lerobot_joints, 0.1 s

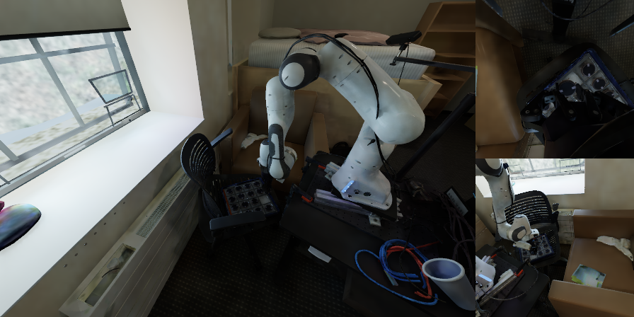R joints 6 58 1 -137 2 189 -4, 347 38 -188, -11 -2 -99, -14 99 0, 45. Camera 117 684 618, 44 -63 -65, -82 -57 0
{"j1.pos": 6.1, "j2.pos": 58.1, "j3.pos": 0.8, "j4.pos": -137.2, "j5.pos": 1.6, "j6.pos": 189.1, "j7.pos": -4.3, "grip.pos": 51}

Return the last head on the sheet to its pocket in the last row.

{"j1.pos": 11.1, "j2.pos": 62.0, "j3.pos": 0.9, "j4.pos": -133.9, "j5.pos": 4.5, "j6.pos": 191.0, "j7.pos": -0.9, "grip.pos": 30}
